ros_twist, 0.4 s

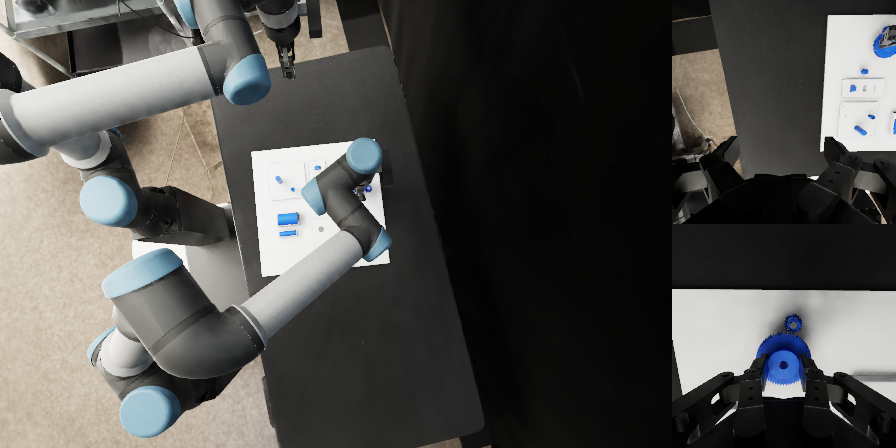R 612 177 60, 0 0 -100, -14 -99 0, 31. L 510 454 301, 0 0 -100, -15 -99 0, 85. Camera 500 -19 1081, 2 9 -100, 97 -25 0

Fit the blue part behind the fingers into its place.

right_twist: {linear: {x: 0.001, y: 0.000, z: -0.008}, angular: {x: 0.00, y: 0.00, z: 0.00}}
right_gripper: {position: 0.000}
left_twist: {linear: {x: 0.000, y: 0.000, z: 0.000}, angular: {x: 0.00, y: 0.00, z: 0.00}}
left_gripper: {position: 0.085}
